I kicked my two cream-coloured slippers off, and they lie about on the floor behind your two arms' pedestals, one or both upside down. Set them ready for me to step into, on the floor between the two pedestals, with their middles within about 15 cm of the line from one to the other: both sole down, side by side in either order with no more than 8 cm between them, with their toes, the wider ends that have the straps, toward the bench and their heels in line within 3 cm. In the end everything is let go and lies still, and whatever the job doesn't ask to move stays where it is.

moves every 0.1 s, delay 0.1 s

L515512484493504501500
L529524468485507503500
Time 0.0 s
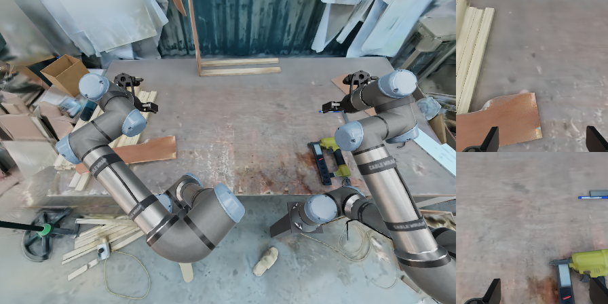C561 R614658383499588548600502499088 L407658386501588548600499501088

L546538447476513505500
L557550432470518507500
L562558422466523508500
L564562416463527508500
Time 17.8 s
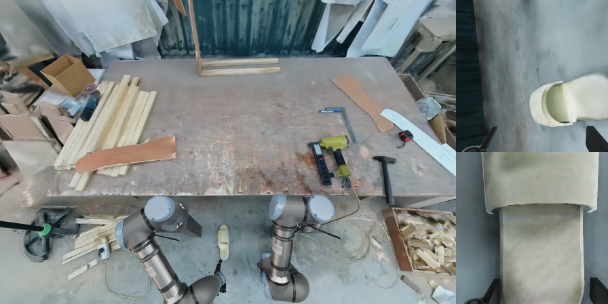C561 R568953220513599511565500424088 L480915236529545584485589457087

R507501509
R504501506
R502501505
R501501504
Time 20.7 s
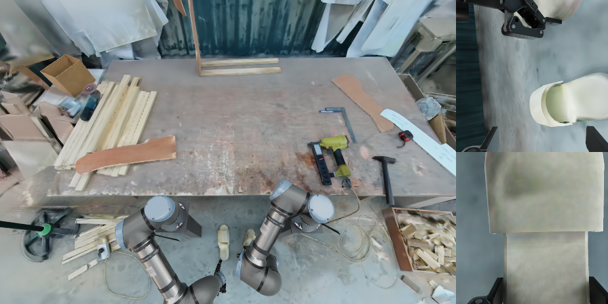C561 R527940246504599516596500473083 L480915236529545584485589457087

R472540525501484499490
R484540516501490499490
R492530509500494500490
R496520505500497500490
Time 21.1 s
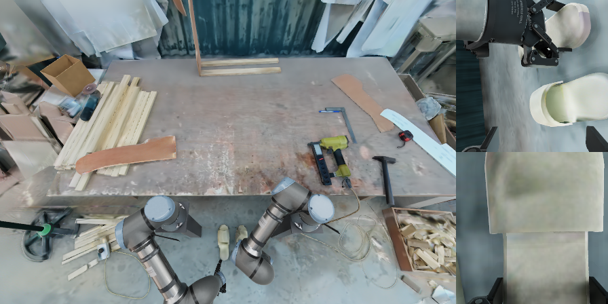C561 R518948252502598518599500488083 L480915236529545584485589457087

R499511503
R500506502
R500503501
hold
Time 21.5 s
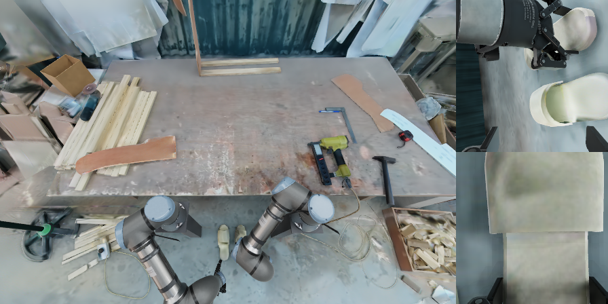C561 R518952253502598517599500490083 L480915236529545584485589457087

hold
hold
hold
hold
R500499501500499500514
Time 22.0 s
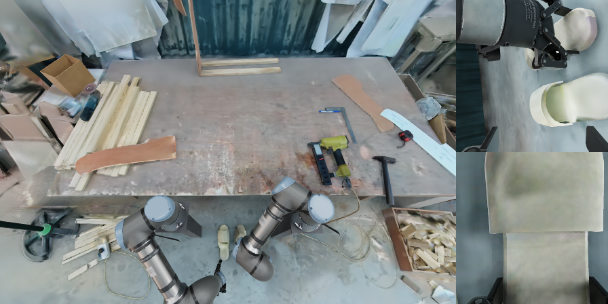C561 R518952253502598518599500490083 L480915236529545584485589457087

R501499501500499500505
R501498501500499500505
R501498501500499500505
R500486499500500500505
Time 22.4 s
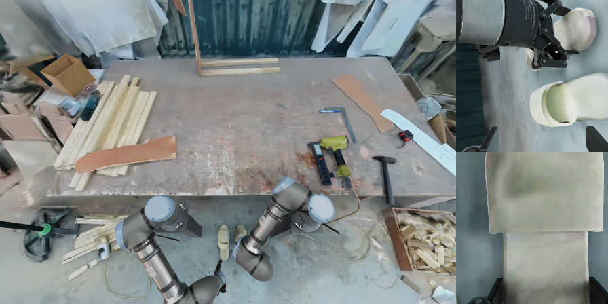C561 R518952253502598518600500491085 L480915236529545584485589457087

R499474497
R498454495
R498437494
R498428493
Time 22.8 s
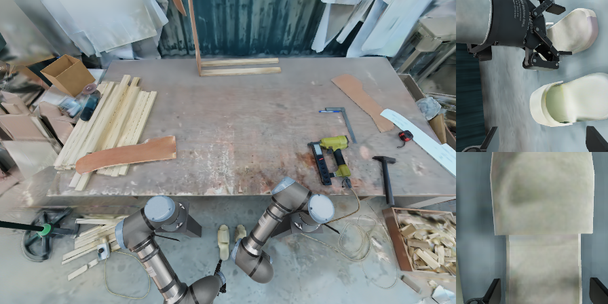C561 R518947253502598518600500491088 L480915236529545584485589457087

R498424493
R499428494
R499434495
R499452496
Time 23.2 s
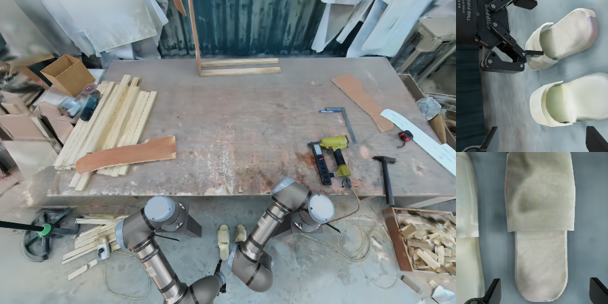C561 R518930252502598518600500491088 L480915236529545584485589457087

R499469497
R499482497
R500491497
R500495498
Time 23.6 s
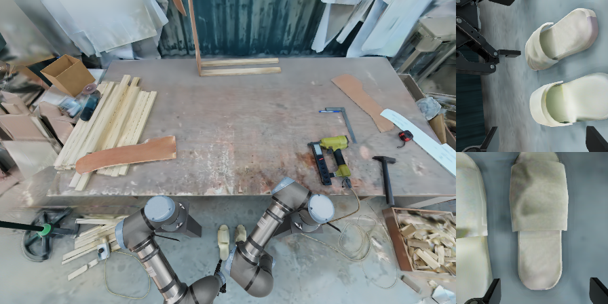C561 R518921252502598518600500491088 L480915236529545584485589457087

R500497498
R499498498
hold
hold
